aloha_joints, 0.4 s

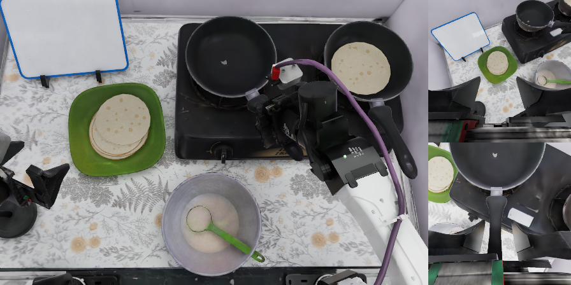R joints 20 87 74 -31 -6 -3, 378 -152 197, 64 33 -69, 45 -89 -2, 61. L joints 14 53 65 -44 34 19, 270 283 296, 82 -38 -43, -42 -91 0, 92. Camera 145 -3 852, 26 -3 -96, -1 -100 3
[0.236, 0.922, 1.131, -0.764, 0.600, 0.331, 1.00, 0.341, 1.515, 1.295, -0.546, -0.110, -0.059, 0.67]

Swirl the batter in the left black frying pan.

[0.236, 0.922, 1.131, -0.764, 0.600, 0.331, 1.00, 0.356, 1.541, 1.315, -0.556, -0.088, -0.062, 0.67]
